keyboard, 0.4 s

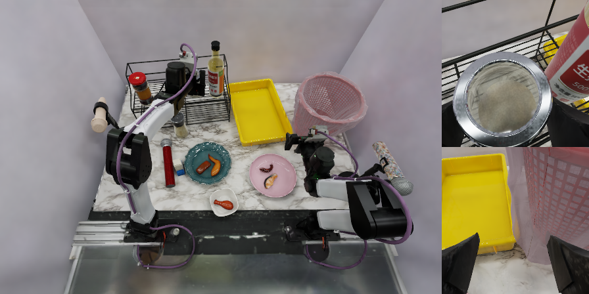R 324 724 473, -4 3 100, 100 1 4, 88. L -112 632 674, 25 32 91, 97 -1 -26, 83. Camera 852, 0 87 49, 100 0 0

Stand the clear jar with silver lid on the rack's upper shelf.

L> d1 f9 s1 x41
